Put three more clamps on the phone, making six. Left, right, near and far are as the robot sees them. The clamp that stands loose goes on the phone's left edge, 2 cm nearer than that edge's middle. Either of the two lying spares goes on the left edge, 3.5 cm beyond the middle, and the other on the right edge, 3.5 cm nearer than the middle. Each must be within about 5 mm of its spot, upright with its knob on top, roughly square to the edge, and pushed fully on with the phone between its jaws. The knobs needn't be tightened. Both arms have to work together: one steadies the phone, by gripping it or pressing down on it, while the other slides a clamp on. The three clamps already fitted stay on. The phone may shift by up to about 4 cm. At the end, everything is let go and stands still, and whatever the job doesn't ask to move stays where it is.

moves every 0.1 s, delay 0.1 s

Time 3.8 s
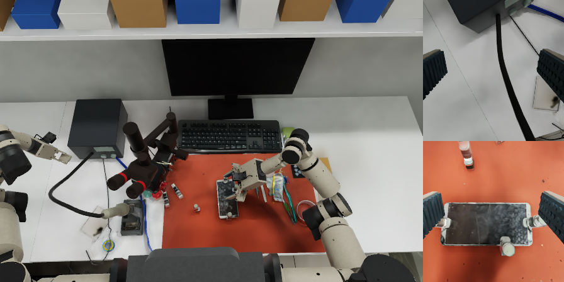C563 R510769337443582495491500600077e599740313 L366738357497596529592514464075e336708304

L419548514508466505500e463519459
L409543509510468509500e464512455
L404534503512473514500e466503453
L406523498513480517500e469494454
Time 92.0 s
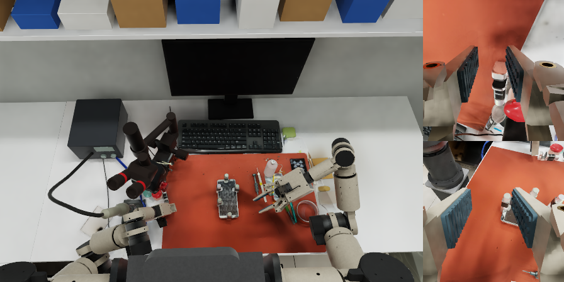C563 R537753316428563471463500593036e608752302 L458791322519594529407527474025e401760281

hold
hold
hold
hold
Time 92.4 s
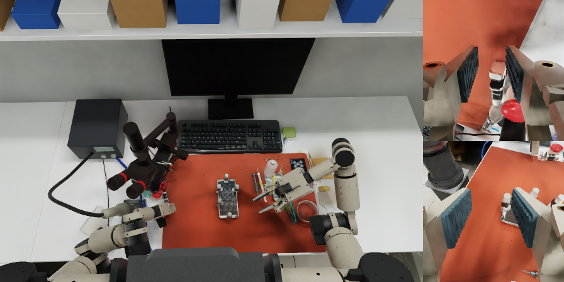C563 R537753316428563471463500593036e608752302 L458791322519594529408527473025e399760282

hold
L500501501
L499502503500499501500
L497504505502499501505
L497506507503499501505
L496506509503499502505
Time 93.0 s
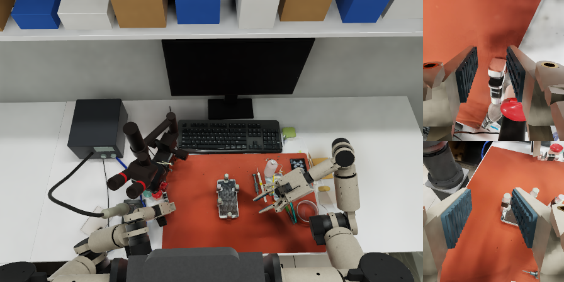C563 R537753316428563471463500593036e608752302 L457792324517593531408526473028e399760282

L496505510503498502500
L497504509503499501500
L498503508
L498502505501500500500
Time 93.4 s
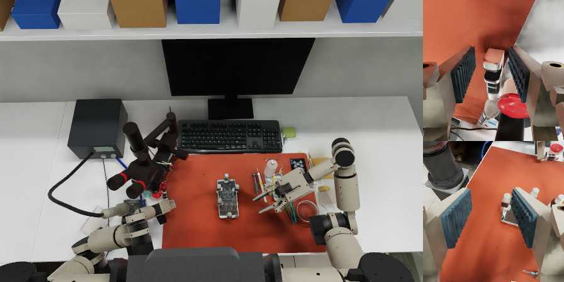C563 R537753316428563471463500593036e608752302 L456794328515592535408526472031e397760282

L499501503
hold
hold
L500500500501500500491
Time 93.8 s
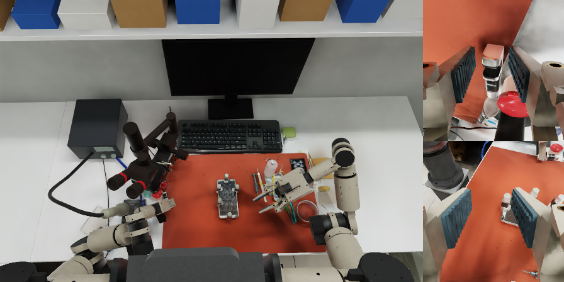C563 R537753316428563471463500593036e608752302 L455795328515592536408526472031e396760282

L500500500501500500491
L500500500500500500481e498498504
L500500500500500500484e498498504
L500500501500500500486
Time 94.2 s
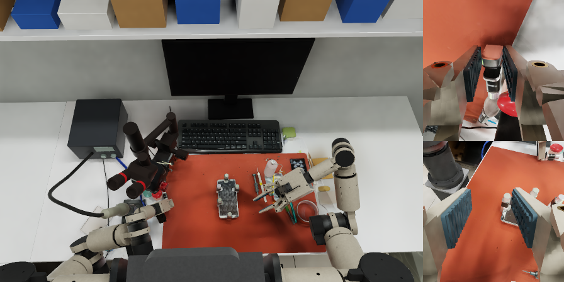C563 R537753316428563471463500593036e608752302 L455795329515592536408526472016e396760283

L500500500500500500489
L500500500500500500488
L500500500500500500493
L500500500500500500493
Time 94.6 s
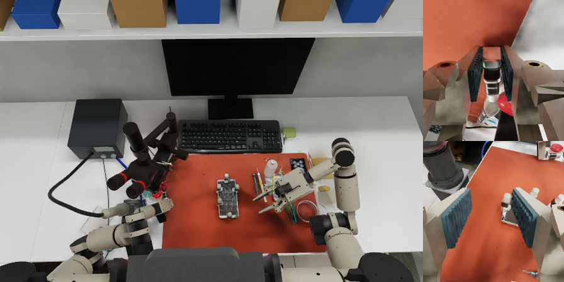C563 R537753316428563471463500593036e608752302 L455795329515592536408526472016e395760283

L500499500500500500493
L500498499
L501495497499501498490
L503492496499501496490
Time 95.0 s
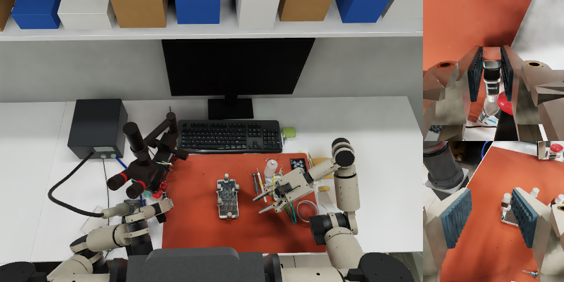C563 R537753316428563471463500593036e608752302 L455794328516592536408527472016e395760283

L504491494499502495490
L505490492498503494490
L503493495498502496490
L503493495498502496490
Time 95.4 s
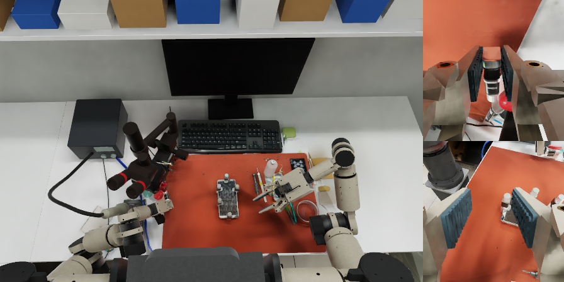C563 R537753316428563471463500593036e608752302 L457790326524591534409533474016e394760282

L505491493498503495490
L504494494499503496490
L502496496499502497490
L500498498
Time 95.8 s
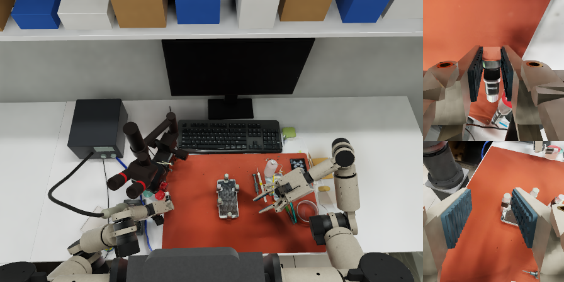C563 R537753316428563471463500593036e608752302 L459787324530590531411538476016e394761282

Le503502496
Le504502496
hold
hold
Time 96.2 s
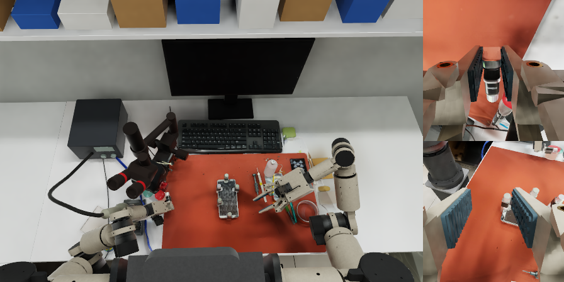C563 R537753316428563471463500593036e608752302 L459787323531590530411539477016e394761281

hold
L502500501501502501490
L504500502503504501490
L507500504505507501490
L509500506506511501490
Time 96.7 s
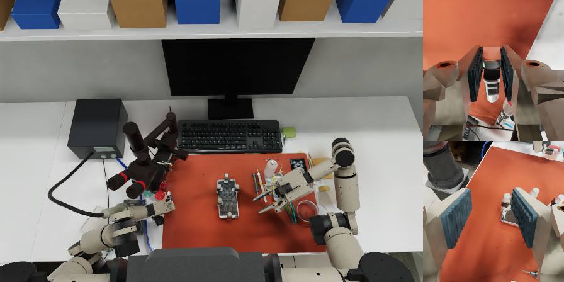C563 R537753316428563471463500593036e608752302 L460787324532589531409539482016e394761281

L511500507508513501490
L511500507509513502490e497500500
L507500504506509502490e501501498
L509500504505509501490
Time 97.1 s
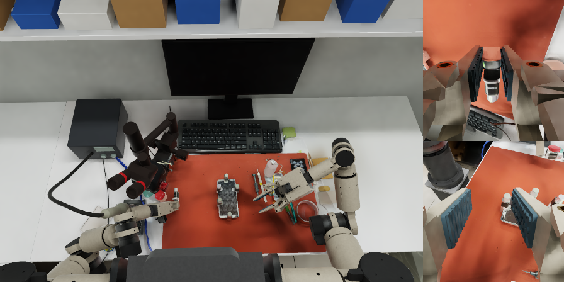C563 R537753316428563471463500593036e608752302 L465787327536587535407537503015e391761283

L511499506508512501490
L507500505506509502490
L508500505506508502490
L512499506509511502490
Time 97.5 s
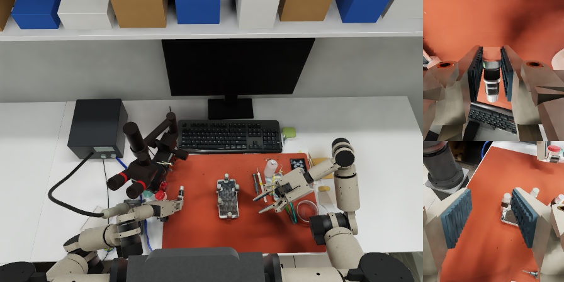C563 R537753316428563471463500593036e608752302 L469787329539584538408534520016e390760284

L507500505507509502490
L507500505506509502490
L511500506509511502490e499500500
L508500505507508502490e501502497
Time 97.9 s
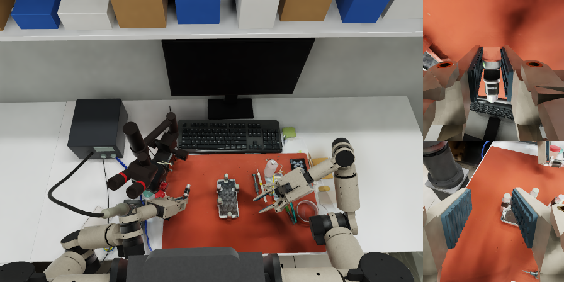C563 R537753316428563471463500593036e608752302 L474786332543580542412526540016e388759286

L508500504506508502490
L511499506509511503490
L507500505507508502490
L508500506508508502490
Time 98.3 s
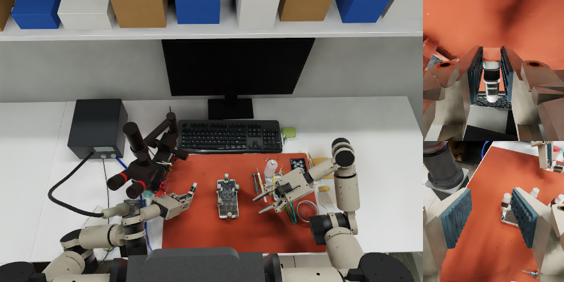C563 R537753316428563471463500593036e608752302 L477786333546578544417520552016e387758287

L511500507510511503490
L508500505507508503490
L508498504508507502490
L511496504512510501490
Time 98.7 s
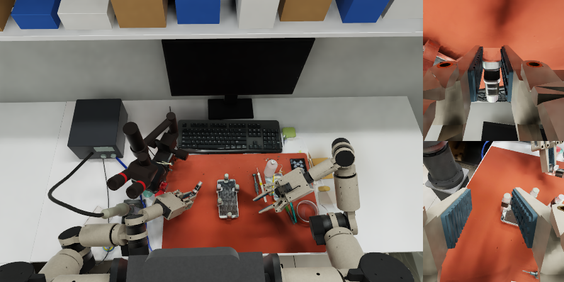C563 R537753316428563471463500593036e608752302 L482786336549573547425508566015e385757287

L509493501513509497490e487508489
L506489497512507493490e482513481
L502495496506504496490
L502496495504502496490
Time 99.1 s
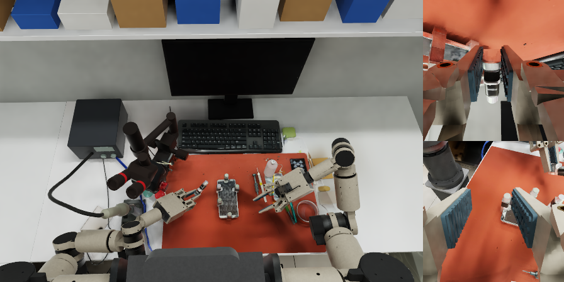C563 R537753316428563471463500593036e608752302 L484783336558562552433500574015e380760283

L505491493506503493490
L505491491506503492490
L503495494504501495490
L504498494502502497490
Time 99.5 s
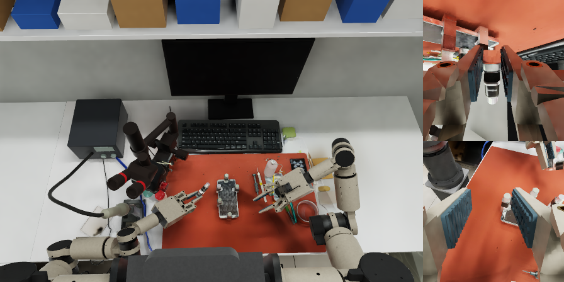C563 R537753316428563471463500593036e608752302 L487779333565552555436500577015e376762278

L509496493502503496490
L510495492502503496490e501506488
L510496491502503496490e502506487
L510496492503503496490
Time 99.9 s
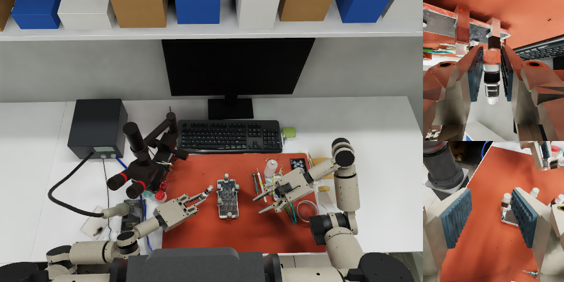C563 R537753316428563471463500593036e608752302 L490777330570547554439501579015e376764275

L506497495502502498490
L507498494501501498490
L510498492501502498490
L511498492501503498490
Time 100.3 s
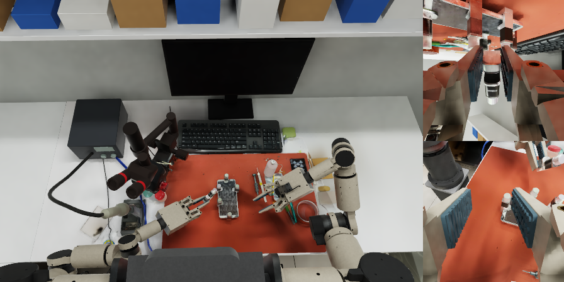C563 R537753316428563471463500593036e608752302 L494776327574542553442501581015e376765272

L511497493501503497490
L511498492501503498490
L511498492501503498490
L512497492501503498490
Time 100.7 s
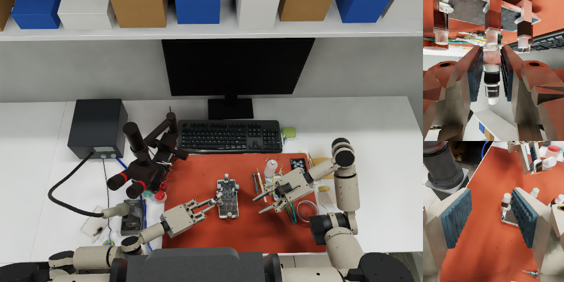C563 R537753316428563471463500593036e608752302 L499775324578539550446501584015e378766271

L508498495
L508498495501502498490
L510498493502503497490e504503493
L511498492501502498490
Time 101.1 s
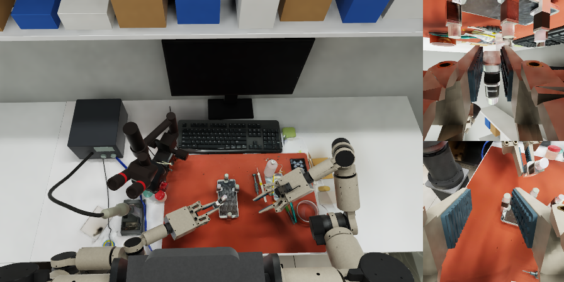C563 R537753316428563471463500593036e608752302 L503774321581536547449501586015e379766270

L511497492501502498490
L511497492501503498490
L511498492501503498490
L511498492501503498490
